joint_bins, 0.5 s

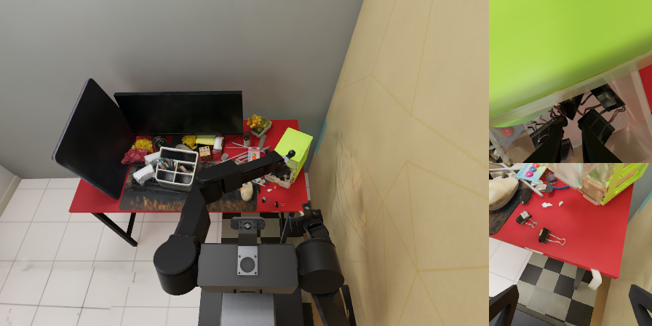R joints 21 18 -6 -121 -22 14 49, 310 -229 115, 74 26 -62, 33 -94 0, 99. L joints 67 6 -87 55 70 12 -66, 518 -145 135, 17 -20 -97, -77 -64 0, 17. Camera -183 -16 1323, 54 3 -84, 1 -100 -3

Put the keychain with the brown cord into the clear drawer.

128 128 128 128 128 128 128 251 143 116 135 166 134 149 106 48
